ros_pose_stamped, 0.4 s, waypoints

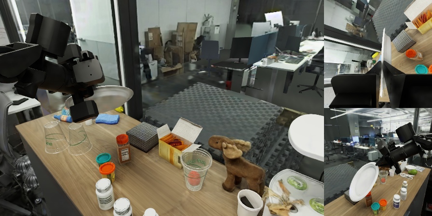R 466 130 323, 77 42 -47, -18 -56 -81, 2. Camera 223 -361 510, 65 61 -44, 68 -73 -1
pose: {position: {x: 0.4661, y: 0.1301, z: 0.3233}, orientation: {x: -0.813, y: 0.274, z: -0.348, w: 0.378}}
gripper: {position: 0.0016}

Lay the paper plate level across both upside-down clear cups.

pose: {position: {x: 0.4092, y: 0.2715, z: 0.3073}, orientation: {x: -0.716, y: 0.293, z: -0.300, w: 0.558}}
gripper: {position: 0.0000}
